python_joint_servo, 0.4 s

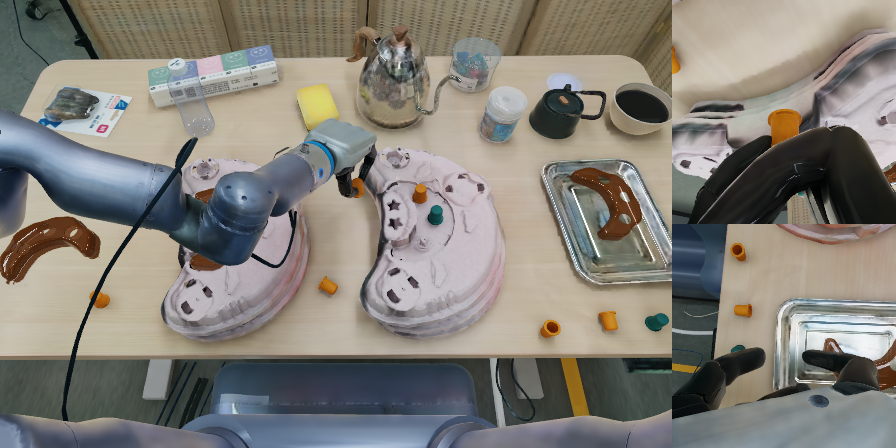R joints 21 -48 -2 -69 -109 54 53, 329 -480 189, -8 43 -90, 99 10 -4, 30, tips 2 97 114, -10 122 141, -19 80 94, -33 81 77, -49 81 65. L joints -64 -99 -33 -95 7 54 79, 423 -21 125, -19 -40 -89, 89 -46 2, 16, tips 12 97 108, 35 113 136, 34 77 90, 45 78 69, 61 79 61. Camera 4 4 700, 52 1 -86, 1 -100 -1
right.servo_j([0.369, -0.840, -0.041, -1.212, -1.900, 0.944, 0.930])
right.gripper.move(0.030)
right.move_thumb(0.002, 0.097, 0.114)
right.move_index(-0.010, 0.122, 0.141)
right.move_middle(-0.019, 0.080, 0.094)
right.move_ring(-0.033, 0.081, 0.077)
right.move_little(-0.049, 0.081, 0.065)
left.servo_j([-1.118, -1.725, -0.581, -1.653, 0.119, 0.939, 1.378])
left.gripper.move(0.016)
left.move_thumb(0.012, 0.097, 0.108)
left.move_index(0.035, 0.113, 0.136)
left.move_middle(0.034, 0.077, 0.090)
left.move_ring(0.045, 0.078, 0.069)
left.move_little(0.061, 0.079, 0.061)

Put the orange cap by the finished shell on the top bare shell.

right.gripper.move(0.036)
right.move_thumb(0.002, 0.098, 0.114)
left.servo_j([-1.346, -1.865, -0.593, -1.735, 0.068, 1.138, 1.453])
left.gripper.move(0.000)
